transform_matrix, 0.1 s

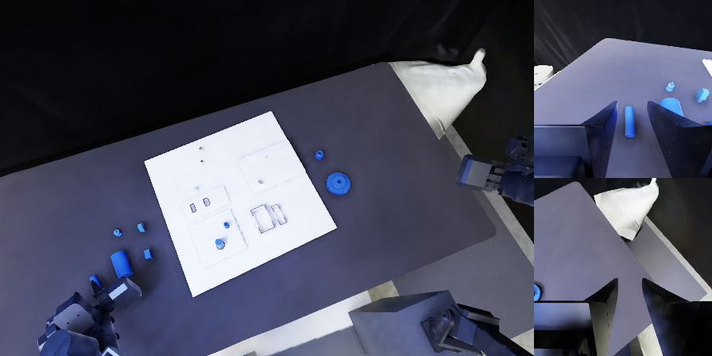R 256 -429 189, 46 -32 -83, -57 -82 0, 28. L 345 443 75, 85 29 -45, 32 -95 0, 34. Camera 172 98 799, 36 -13 -92, -35 -94 0
right matrix: 0.677 -0.572 0.463 0.256 -0.473 -0.821 -0.322 -0.429 0.564 -0.001 -0.826 0.189; gripper: 0.028
left matrix: 0.423 0.322 0.847 0.345 0.146 -0.947 0.287 0.443 0.894 0.002 -0.447 0.075; gripper: 0.034

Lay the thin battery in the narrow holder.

right matrix: 0.632 -0.636 0.442 0.231 -0.524 -0.772 -0.360 -0.442 0.570 -0.005 -0.821 0.188
left matrix: 0.424 0.322 0.847 0.345 0.146 -0.947 0.287 0.443 0.894 0.002 -0.448 0.075
